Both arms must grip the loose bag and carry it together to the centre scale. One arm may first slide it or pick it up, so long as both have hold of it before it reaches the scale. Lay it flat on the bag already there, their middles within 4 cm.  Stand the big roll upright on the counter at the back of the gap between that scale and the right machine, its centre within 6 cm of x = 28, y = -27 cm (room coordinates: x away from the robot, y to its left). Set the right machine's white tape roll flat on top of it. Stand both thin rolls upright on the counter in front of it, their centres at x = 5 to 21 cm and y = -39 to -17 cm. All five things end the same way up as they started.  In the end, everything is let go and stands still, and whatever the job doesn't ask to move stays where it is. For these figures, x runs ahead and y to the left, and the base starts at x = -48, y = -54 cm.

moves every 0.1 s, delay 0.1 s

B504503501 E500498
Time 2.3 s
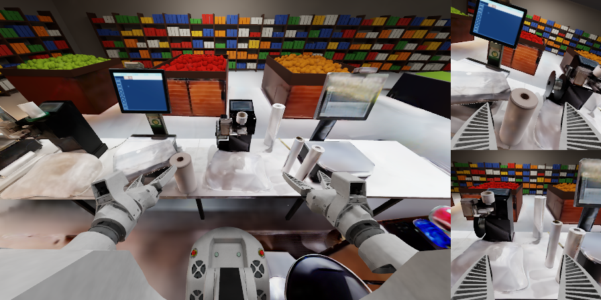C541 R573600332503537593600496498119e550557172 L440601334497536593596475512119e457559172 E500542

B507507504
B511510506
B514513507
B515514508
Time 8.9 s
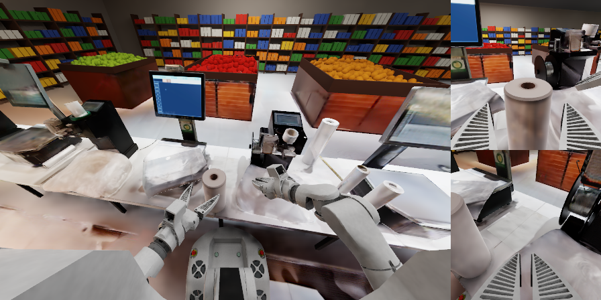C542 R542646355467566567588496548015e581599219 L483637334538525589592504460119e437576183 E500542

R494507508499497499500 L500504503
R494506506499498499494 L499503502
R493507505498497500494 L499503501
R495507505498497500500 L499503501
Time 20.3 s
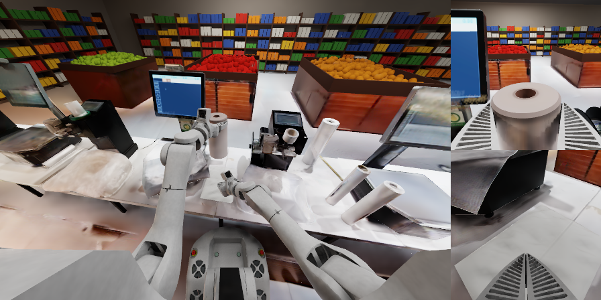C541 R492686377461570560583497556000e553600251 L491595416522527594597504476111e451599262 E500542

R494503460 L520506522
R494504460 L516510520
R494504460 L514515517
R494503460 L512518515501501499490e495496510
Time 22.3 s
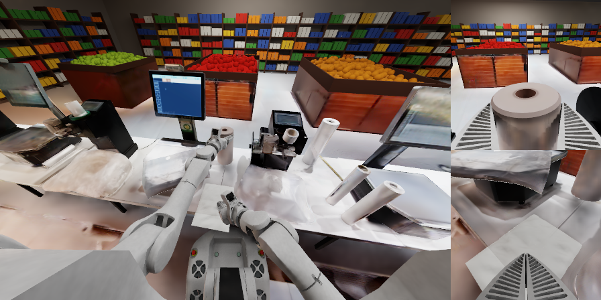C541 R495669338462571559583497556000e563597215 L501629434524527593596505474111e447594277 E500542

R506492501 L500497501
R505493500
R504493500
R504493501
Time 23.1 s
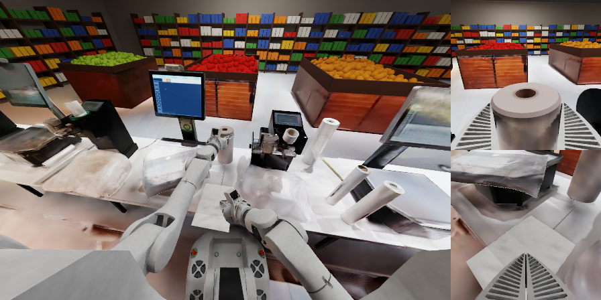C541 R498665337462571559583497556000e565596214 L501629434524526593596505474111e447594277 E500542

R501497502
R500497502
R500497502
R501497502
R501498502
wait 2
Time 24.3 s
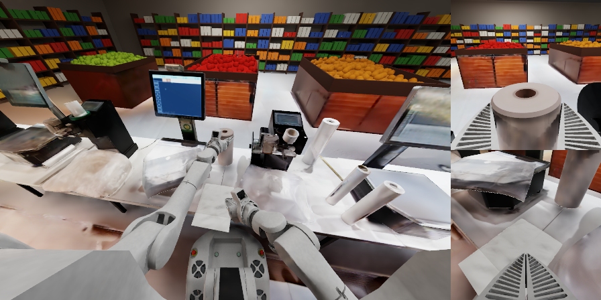C541 R506661338465567565586496551000e567594207 L501634435524526593596505474111e447593278 E500542

R531487493505508502500 L500510499
R532487494506509502500 L501505496503501500490
R531488493506509501500 L501504493504501500490
R531488493505508501500 L501506489504500500490
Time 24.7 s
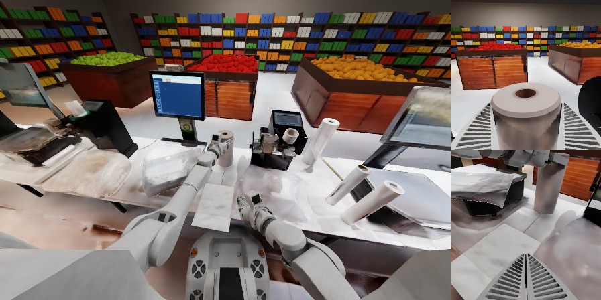C541 R520655337472561575592493539000e569587196 L501637434525523594596505473111e447593279 E500542

R532487494505508502500 L502508487504500501490
R532486494505508502500 L501507489503500501490
R531486494505509502500 L499506492502500501490
R531486495506509502500 L499506494
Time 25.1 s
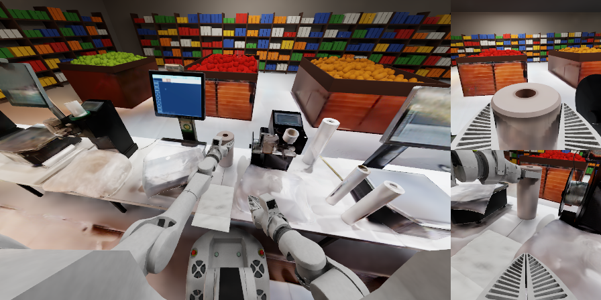C541 R533650335480554582596493528000e570580187 L502638431525518595596507473111e447594277 E500542

R532487495506509501500 L499506496
R533489494505508501500 L498506496500500501514
R533488494505508502500 L498506496500500501510
R533488495505509502500 L497505491499500500510
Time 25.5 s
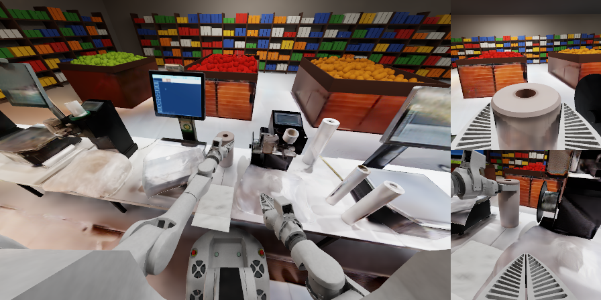C541 R547643334489546588598493516000e568574181 L503636431525515596596508473114e447594276 E500542

R533488495505509501500 L495514485496499501500
R534488495505509501500 L491519472495499502500
R534488495505509502500 L488520463495500502500
R534488495506509502500 L488519459495500502500
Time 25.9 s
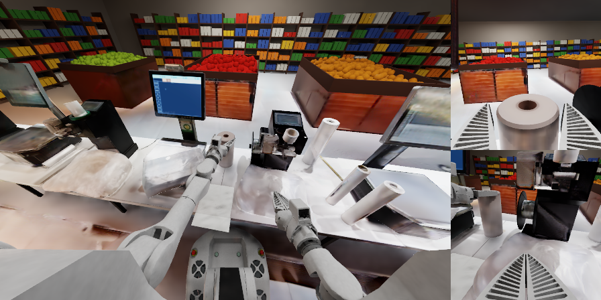C541 R560638333500539592600494503000e566570178 L501631426525512596596508474119e446597269 E500542

R533487495506509501500 L491518458494501502500
R532489495505508501500 L499509463493502502500
R531490495504508501500 L505502468493502502500
R521493496503506501500 L505505477494502502500
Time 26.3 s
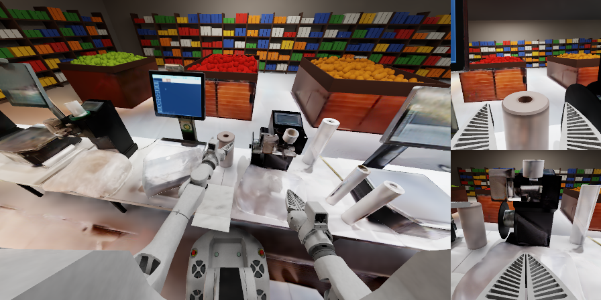C541 R573632332510531594600496491000e564568176 L500626414526513596596508473119e442600256 E500542

R518495496502505500500 L509504480493503502500
R521496495502505500500 L513497481492503502500
R523495494502506501500 L516491481493503502500
R515497495502504500500e491499499 L510501486494502502500
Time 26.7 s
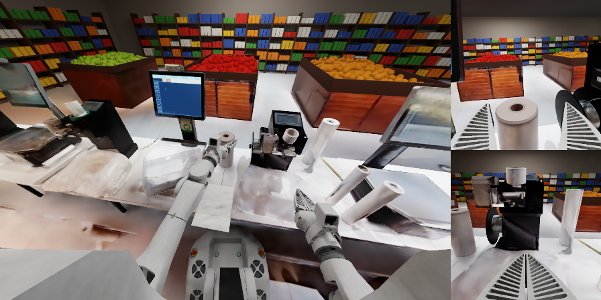C541 R581630331516528595599497484000e562567175 L504617408529517594595507469119e442601251 E500542

R515498495501504500514e491500500 L511501486493503501500
R519498495501506500511 L515496483493503501500
R521497494502506500509 L517489482493503502500
R516497495502504500500 L511499486493503502500
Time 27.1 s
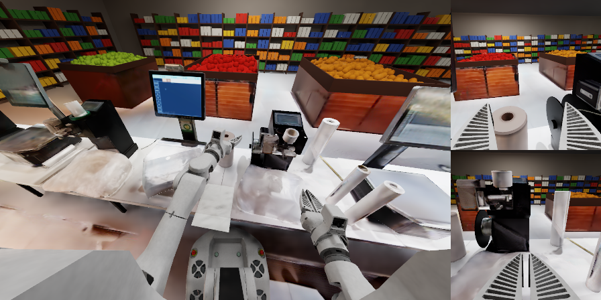C541 R588628329523526594597498477010e559567175 L510607404533520592594507466119e443601251 E500542

R517499494501505500513 L511498487494503502500
R522499492500507500512 L515494485494503502500
R524499491500507500506 L518488484493504501500
R515500494500504500500 L511499488494502501500
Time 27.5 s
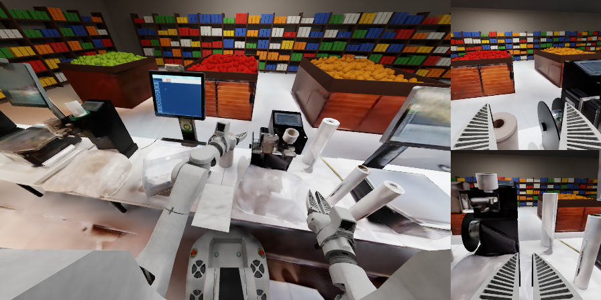C541 R596628327530525592595498470020e557566176 L515598400536523590592506461119e445601253 E500542

R516499494501505500513 L513500488495502502500
R524499492501507500513 L518498484493504503500
R524500492501507500507 L516496486494504502500
R526499491501508499513 L519498486494504502494
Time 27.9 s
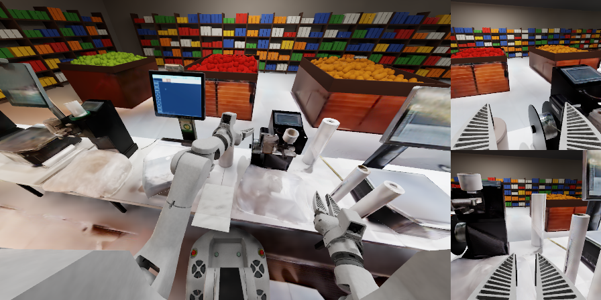C541 R603628324536524590593498463032e556567176 L522590396540526588590505457119e448600259 E500542

R532498489501509499512 L525500483494504503494
R536498489501510500518 L528501483494505503490
R536499489501510500514 L528505484494505502494
R535499489501510500518 L529509483494505503491
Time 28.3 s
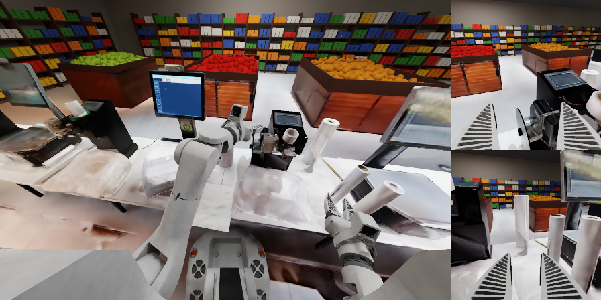C541 R616627320548523585587498452052e553568177 L533584391546529584587505451108e453598265 E500542

R534499488501510500513 L530512482495505503494
R534500488501510500518 L528515483495504503494
R535500488501510500513 L528518482495504503500
R535500489501510499518 L528520481495505503500
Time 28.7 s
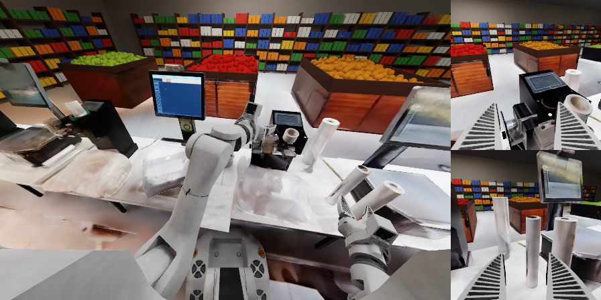C541 R630626315559522578580499440075e552570179 L547581385552531580583505444097e457596269 E500542

R534500489501510499513 L528521481495504503500
R533501493500508500512 L527523480495504503500
R529501497500505501507e513509505 L523523481495504503500
R520501499e513506502 L515522486496502503500
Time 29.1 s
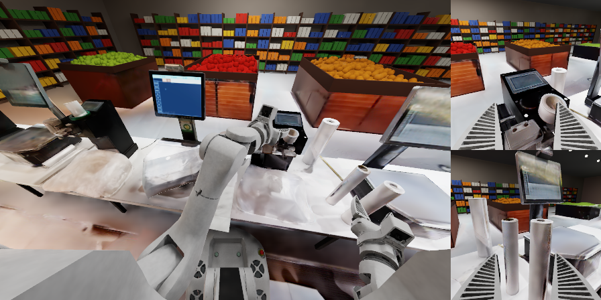C541 R644626312568521570572499431093e552574183 L559582379557532576579504439096e462596270 E500542

R514501501 L513521488496502503500
R511502501 L511520488496502503500
R509502502 L510519489497502503500
R507501502 L507519491497501503500
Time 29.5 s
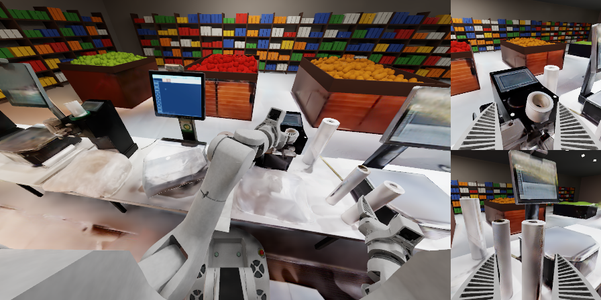C541 R650626312569521569571499430094e555576183 L565584375559533574577504436096e464595270 E500542

R506501501 L505518492497501503500
R505501500 L504517492497501502500e497500502
R504501500 L502517493497500502500e496500502
R503501501 L502519493497500503500
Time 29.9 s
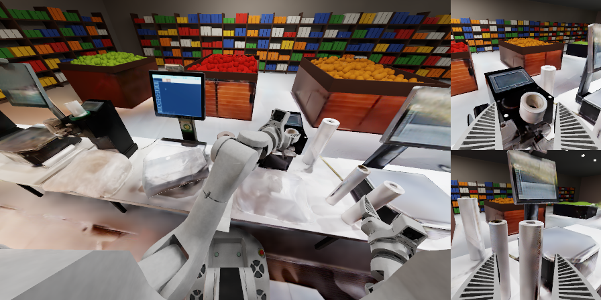C541 R652627312569521569571499430094e557576184 L568584374560533573576504436096e464595270 E500542

R503501501 L504518492496501503500
R503501500 L504518492496502503500
R502501500 L503518492496501503500
L502520491496501503500
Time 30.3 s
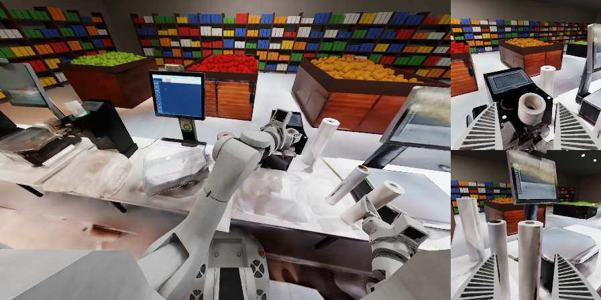C541 R653627312569521569571499430094e557577184 L569584374560533573576505436096e464595271 E500542

L500520492496501503500
L499520493496501503500
L499520493496501503500
L499520493496500503500
